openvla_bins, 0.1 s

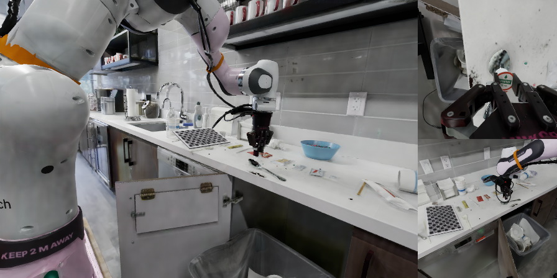R 198 55 819, -6 98 20, 80 -7 60, 26. Camera 280, 3 -98 -21

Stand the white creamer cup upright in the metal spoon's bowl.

128 128 128 129 129 128 73
